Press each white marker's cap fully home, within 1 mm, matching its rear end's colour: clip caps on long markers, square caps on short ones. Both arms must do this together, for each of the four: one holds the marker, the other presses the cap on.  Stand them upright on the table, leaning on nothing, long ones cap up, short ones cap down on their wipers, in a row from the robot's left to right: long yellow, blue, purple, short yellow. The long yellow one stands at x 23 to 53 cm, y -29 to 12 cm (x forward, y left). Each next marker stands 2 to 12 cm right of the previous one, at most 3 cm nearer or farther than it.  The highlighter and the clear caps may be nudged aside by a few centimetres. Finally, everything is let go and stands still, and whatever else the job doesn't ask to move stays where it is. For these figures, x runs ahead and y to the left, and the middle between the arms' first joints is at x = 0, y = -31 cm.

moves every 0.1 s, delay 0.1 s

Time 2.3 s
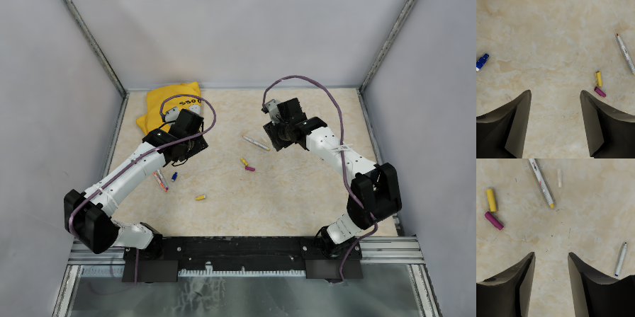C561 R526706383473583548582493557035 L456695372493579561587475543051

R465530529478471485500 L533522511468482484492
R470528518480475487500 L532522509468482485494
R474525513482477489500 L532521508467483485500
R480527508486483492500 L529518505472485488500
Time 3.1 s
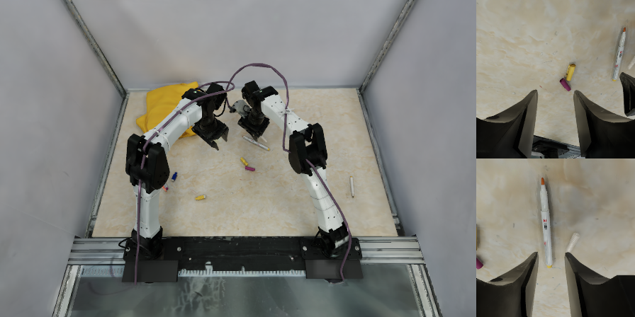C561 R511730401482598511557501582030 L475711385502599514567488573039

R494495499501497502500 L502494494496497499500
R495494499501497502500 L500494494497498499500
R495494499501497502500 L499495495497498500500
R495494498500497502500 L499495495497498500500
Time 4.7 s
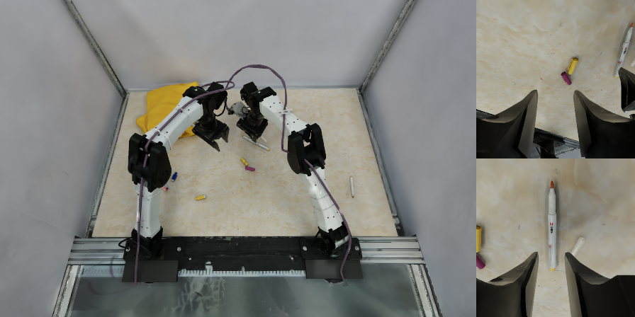C561 R509730401481598510554502584030 L475710383503600509564491576039

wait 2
R498504501
R497509502
R496516502
R495523502
R496528501
R499532498
R500530498
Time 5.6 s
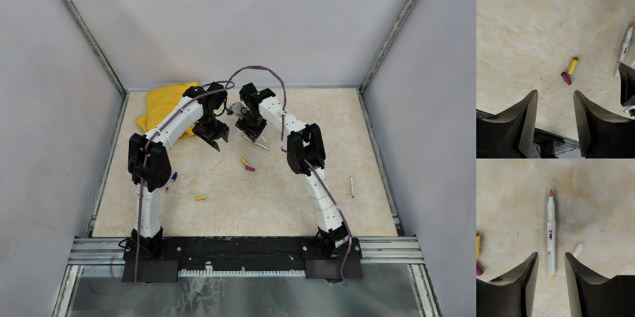C561 R508732402480597512554501584030 L475710383503600509564491576039

R500528498
R500526499
R501526498
R501524497
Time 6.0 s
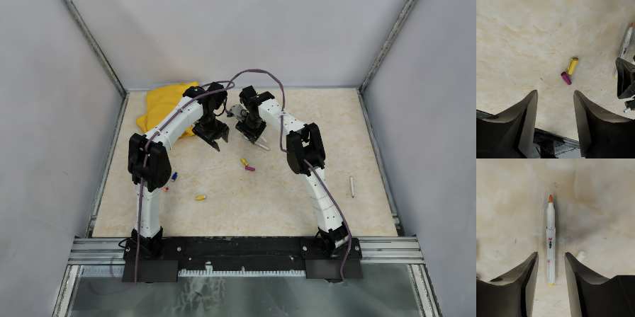C561 R508735402479597512554501584030 L475710383503600509564491576039

R502523496498501498500
R502522495497501498500
R503521494497501498500
R502519495497501498500
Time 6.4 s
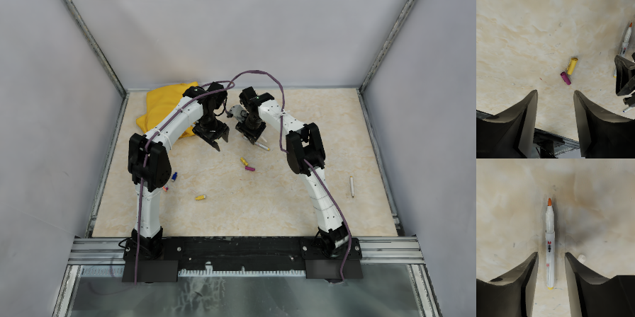C561 R507736402479597513554500584030 L476710383503600509564491576039

R502519495497501498500
R502517495497501498500
R502514496498501498500
R502510498
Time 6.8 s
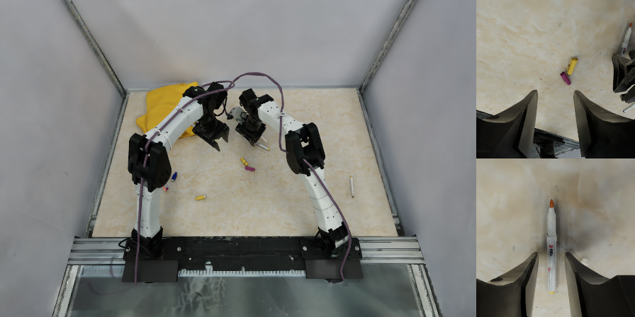C561 R507739402480597512554501584030 L476710383503600509564491576039

R502507499
R502507498
R502507498
R502506498499500499470
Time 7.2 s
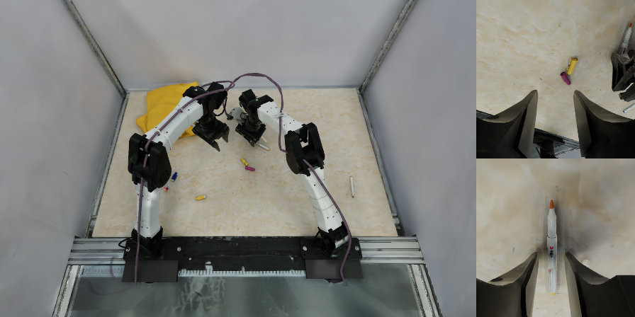C561 R508739401480597512554501584030 L476710383503600509564491576039

R502505498499500499470
R501505496497500500482
R502502495497499500492
R502502495497499500492
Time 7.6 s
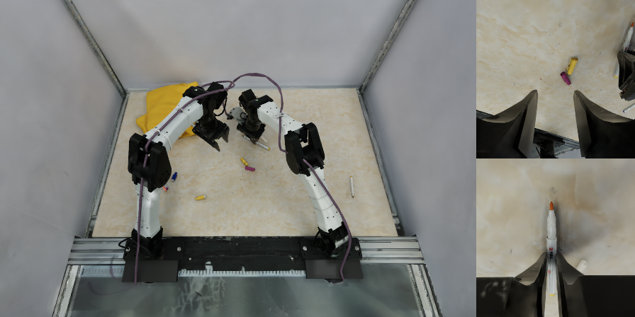C561 R508739402481597513555499584009 L476710383503600509564491576039

R502502495497499500492
R502501495
R502501495497499500492
R502489495
R502477495497499500492
R502475487
R500474482
R499477473
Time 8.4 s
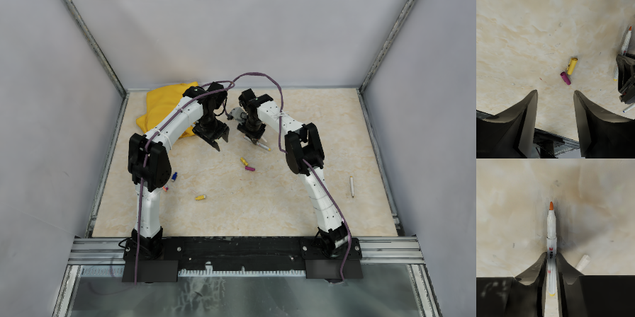C561 R508739400482598510554501584009 L476710383503600509564491576039

R498475467
R497474467502500502492
R494474476505500504492
R494480491506501504492
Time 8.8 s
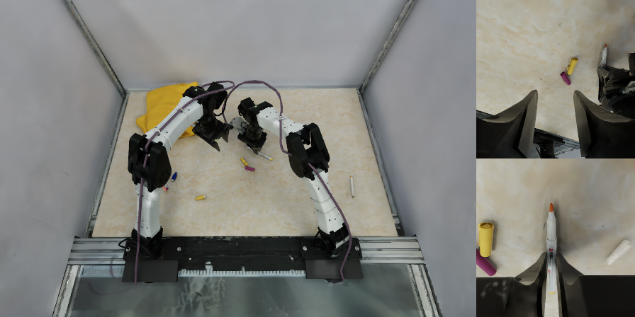C561 R509739388485599505553504585009 L476710383503600509564491576039

R496486502507501505492
R496489508506502504492
R497492509506501504492
R497493509505501503492
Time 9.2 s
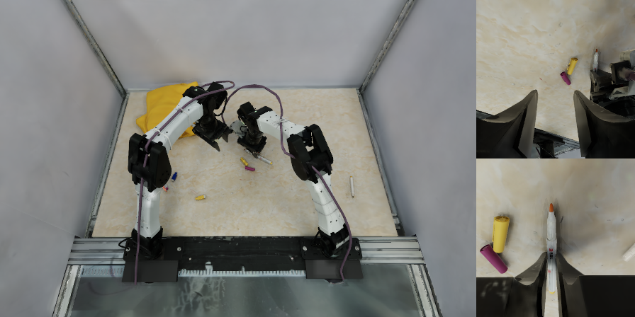C561 R509739385484599506554504584009 L476710383503600509564491576039

R497494509505501503492
R497494509505500503492
R497494509505500503492
R497494509505500503516
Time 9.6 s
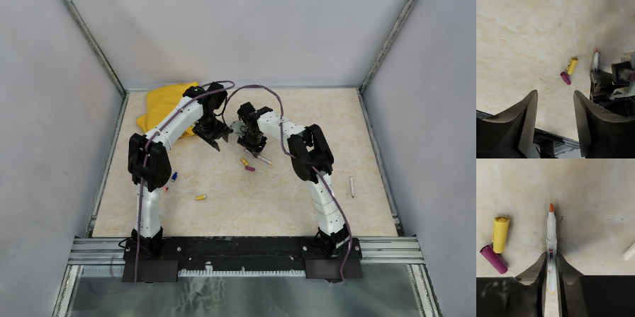C561 R509739385484598507554503584009 L476710383503600509564491576039

R497493509504500503516
R497492509504500503516
R499491509504500502500
R499482509504500502500
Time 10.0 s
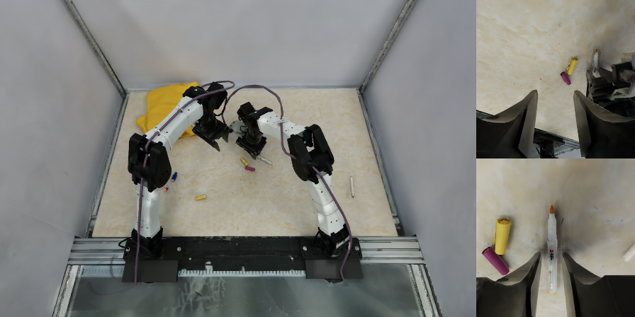C561 R508739385482598507555503584024 L476710383503600509564491576039

R499473508504500502500
R504467507502500500500
R509461507501499498500
R524454508497499492500
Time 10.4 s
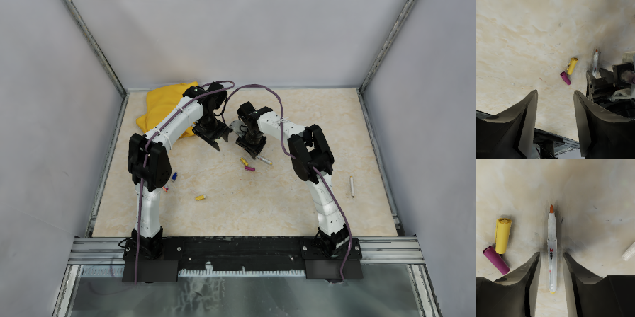C561 R508738385483598507555503584025 L476710383503600509564491576039

R540454506493500484500
R534464502490499481500
R525478496487500480500
R506492489488499484500
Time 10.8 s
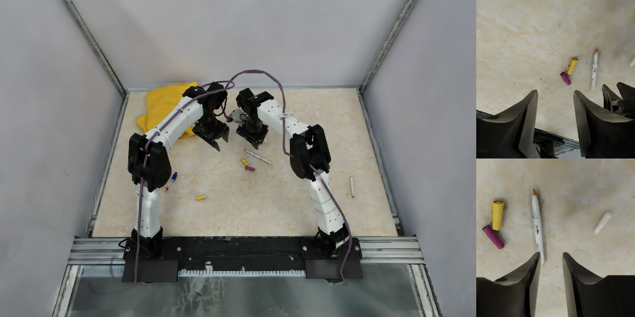C561 R511727391490599506555500583025 L476710383503600509564491576039

R492498486491499488500
R490499483493499492500
R491496486496499495500
R500491490498501497500
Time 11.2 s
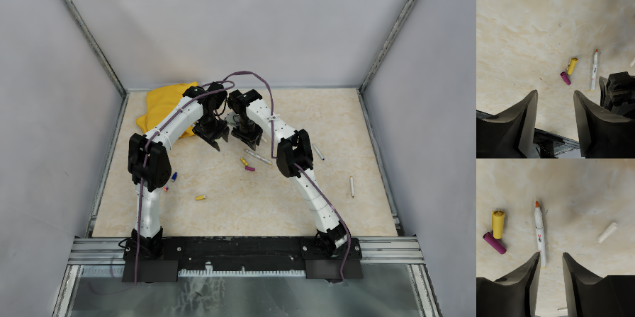C561 R507731390500600498553501584025 L476710383503600509564491576039

R506487496
R508486499
R508486500
R508486500
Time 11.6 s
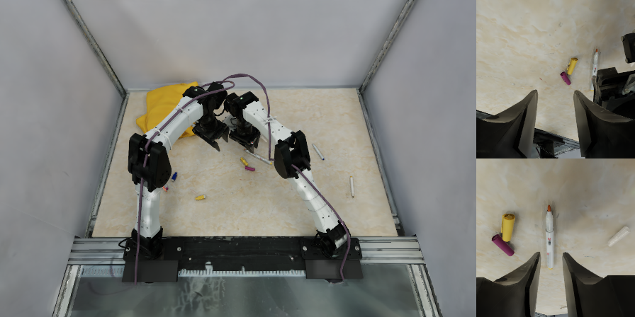C561 R506731388501600497554502584025 L476710383503600509564491576039

R507486500
R507486500
R504486500
R502487502
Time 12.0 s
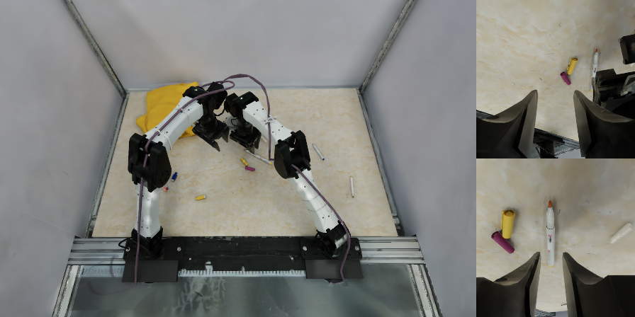C561 R507731387503600495554502584025 L476710383503600509564491576039

R501488503
R499489504503500502500
R500491503
R500494503
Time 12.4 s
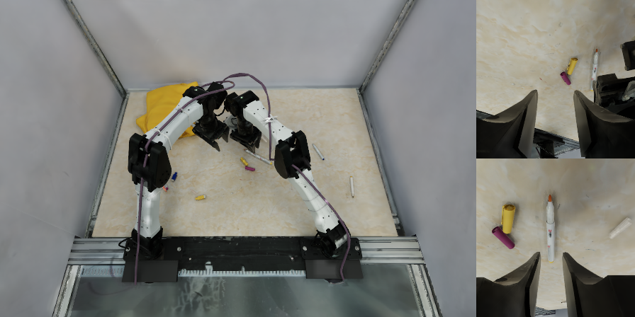C561 R507729387503600496554502584025 L476710383503600509564491576039

R500497502
hold
R500503501
R500504501
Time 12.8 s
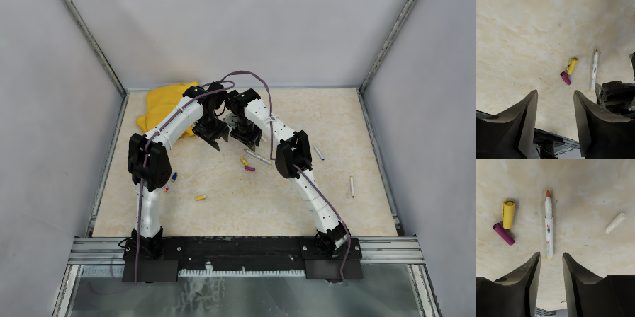C561 R507727387502600497554501584025 L476710383503600509564491576039

R499504501
R499503500
R499503500
R499503500
R500503500
R500503500
R500503499
R500503499
R502505496
R504508493
R506511491498500499500
R505507493
R501506499503501503500
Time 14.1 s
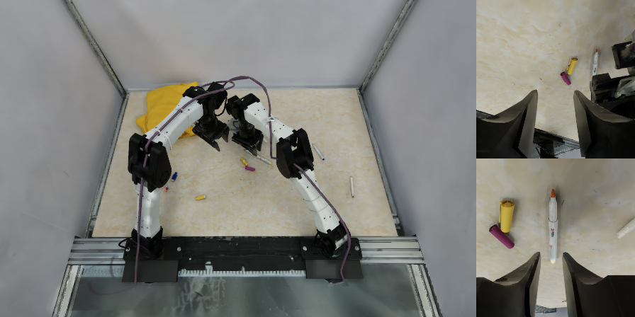C561 R509732384505600493554503584025 L476710383503600509564491576039

R500509501504501503500
R498511504504501503500
R497515505503500502500
R497513505503500502500
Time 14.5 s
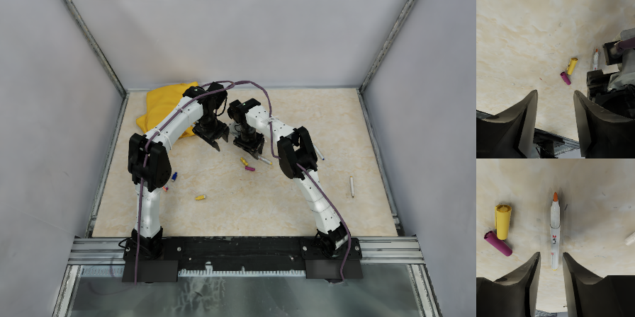C561 R510736383504600494554503584025 L476710383503600509564491576039

R498511504
R499509502
R499506502
R499506501
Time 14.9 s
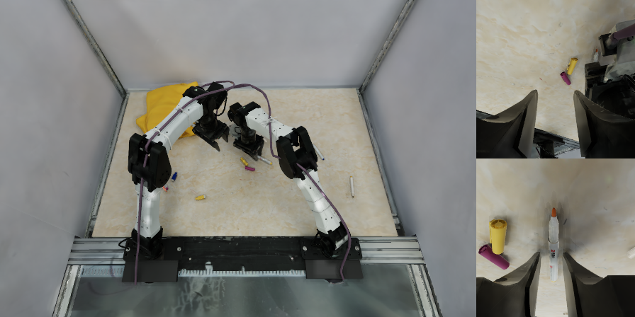C561 R510740384503600496554502584025 L476710383503600509564491576039

R500508500
R500508500
R500507500
R500507500
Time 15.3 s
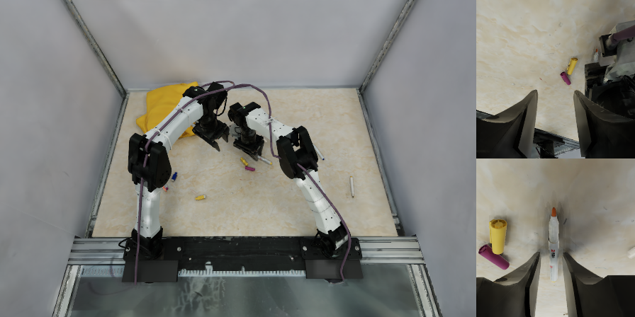C561 R510740384503600496554502584025 L476710383503600509564491576039

R500507500
R500507500
R500507500
R500507501
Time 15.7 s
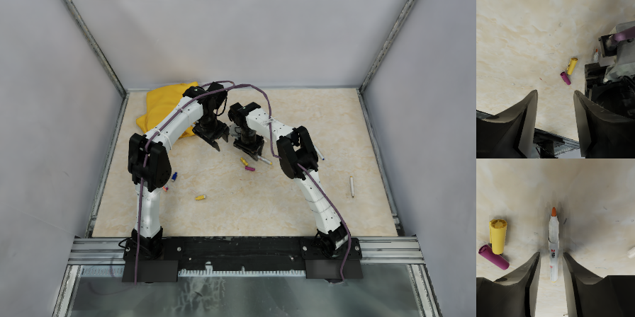C561 R510740384503600496554501584025 L476710383503600509564491576039

R500507500
R500506500499500500475
R500506501499500500475
R500506499499500500485
R499505498498500500492
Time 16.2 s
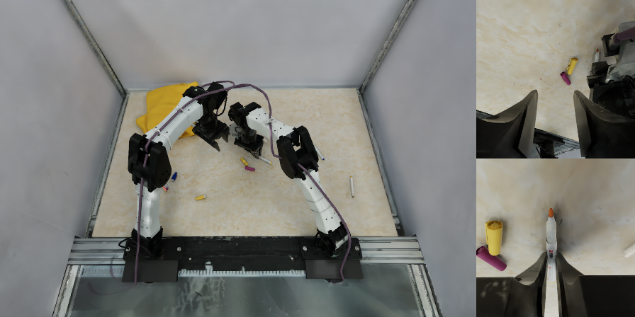C561 R510740384503600498554500584009 L476710383503600509564491576039

R500505498498500500492
R500505498498500500492
R499504498
R499503498
R499494497498502501492
R499484496498503501492
R498471493497515507492
R495458491496527514492
R495450488496538519492
R494441486497544522492
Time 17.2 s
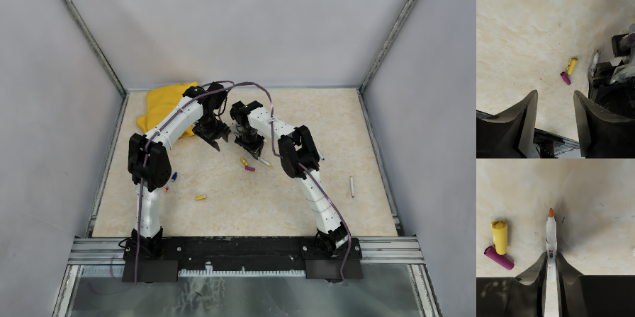C561 R509739383497600494565507576009 L476710383503600509564491576039

R491440484498546523492
R484444486500547525492
R481453486499547525492
R480458486499548526492
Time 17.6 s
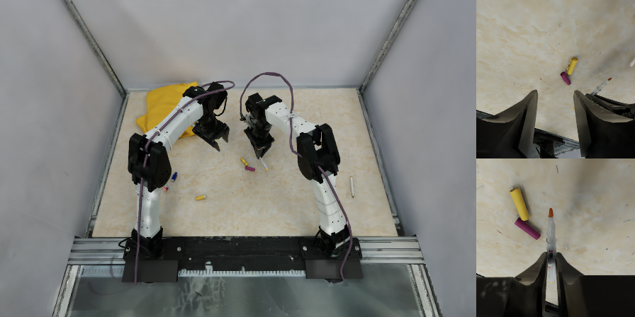C561 R510726377478597495588523542009 L476710383503600509564491576039

R480459488499549526492 L508502499
R479457489500549527492 L515504498
R476451484501545525492 L532511497498504501500
R475446479502540524492 L549517495495508502500
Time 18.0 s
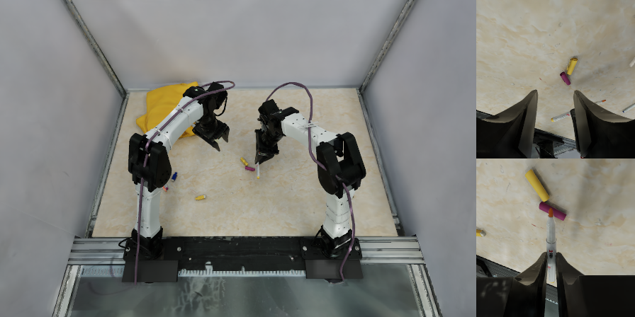C561 R508720368461592505592540498009 L476710383503600509564491576039

R474446473503528518492 L557529493492512504500
R473449467503517513492 L553539488489514506500
R477460473503509507492 L533544486489510506500
R485474480502506503492 L517542487491507505500
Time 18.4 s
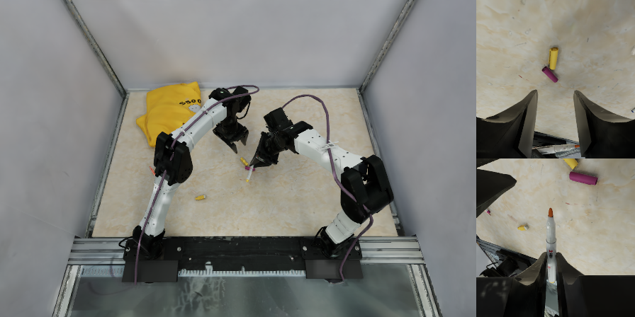C561 R503707359450585518581553476009 L494720384502600505572495569039

R494486490501505501492 L505530487494504504500
R499492495501504500492 L502519492497503502500
R501493497501503500492 L503513494498503501500
R500491498 L504510495499503500500
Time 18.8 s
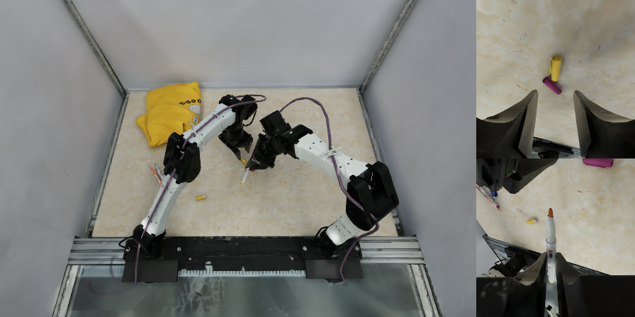C561 R500705356449584520580554473009 L495728382498600499574502567039

R500490498 L504507495499503500500
R500490498 L504507494
R499491498 L504505494
R499494498 L504505494
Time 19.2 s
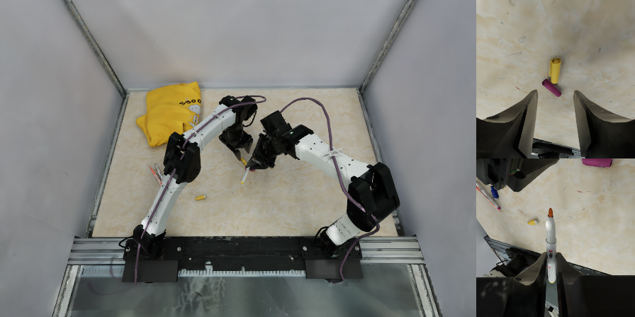C561 R500703356449584521579555473009 L496729382498600499574502567039

R499497498 L503505494
L503504495
L502502497
hold
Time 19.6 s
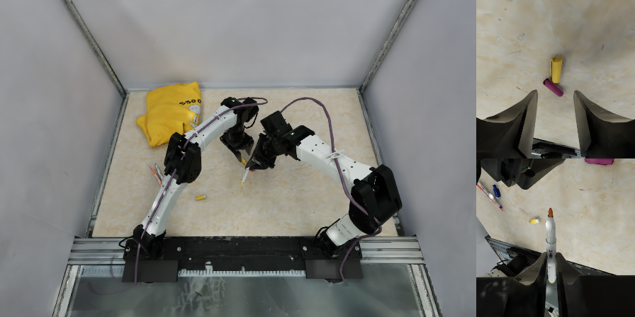C561 R500702355450583522579555473009 L497730381498600498576503565039

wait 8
L499505501500502500500
L498510501500504500500
L498517501500505500500
L497522501500505500500
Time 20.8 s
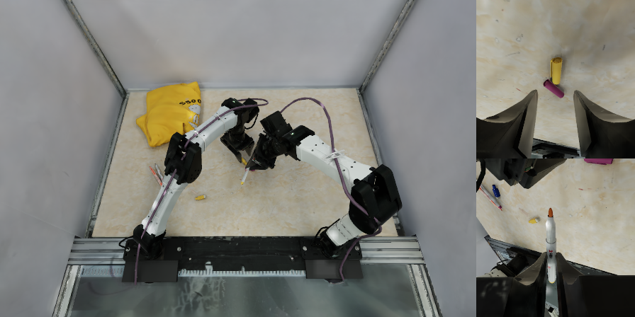C561 R500702355450584522579555473009 L497732380498600498577503564039

L499521502501503500500
L500519504
L501514505
L501511505
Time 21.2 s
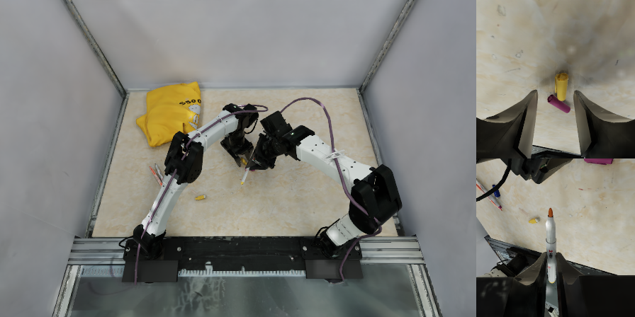C561 R500702355450584522579555473009 L496738379497600497579504561039

L500509505
L500508504
L499507504
L499507503
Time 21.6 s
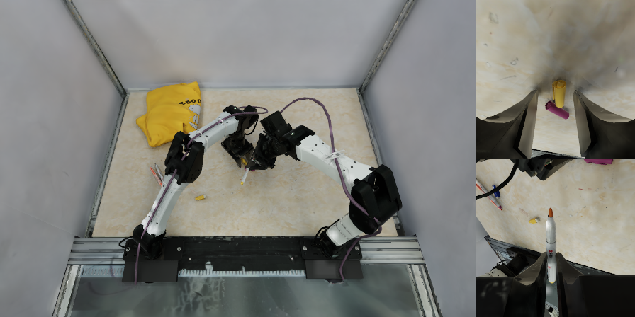C561 R500702355450584522579555473009 L496740380498600497579504561039

L499506503
L499506503
L499506503
L499507503
L499506503
L499506503
L498503506
L496500508
L496500508
L496501508
L497502507
L498503506
